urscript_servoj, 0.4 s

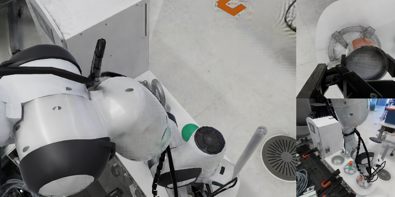R joints -16 64 0 -99 1 162 -6, 571 -160 87, -2 2 -100, 19 98 2, 66. Camera 290 -349 1124, 29 43 -86, 83 -56 0
servoj([-0.2829, 1.1114, -0.0023, -1.7274, 0.0107, 2.8327, -0.1101])
rq_move(65)

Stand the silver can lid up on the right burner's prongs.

servoj([-0.2728, 1.1929, -0.0221, -1.6297, 0.0093, 2.8366, -0.0969])
rq_move(180)
